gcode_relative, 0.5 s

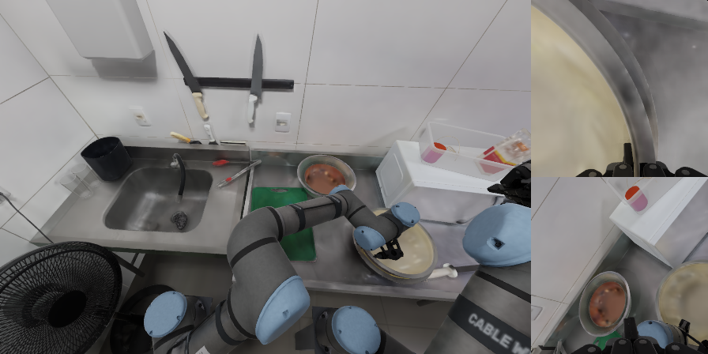R 216 -474 619, 73 -8 -68, -59 -58 -56, 0. L 304 -418 101, 8 3 -100, -21 98 1, 6. Camera -65 -21 938, 65 4 -76, 7 -100 0

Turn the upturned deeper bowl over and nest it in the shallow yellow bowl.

T2 G91 G1 X-0.7 Y0.5 Z3.8 A0.0 B0.0 C0.0 S40.2
